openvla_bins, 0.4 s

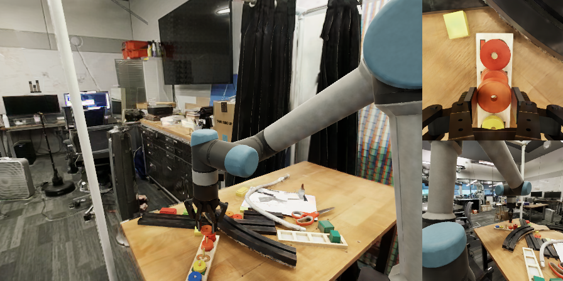R -14 267 683, 2 97 26, 97 4 -23, 35. Camera 524, -2 -97 -25

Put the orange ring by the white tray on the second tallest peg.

128 135 130 128 128 128 0
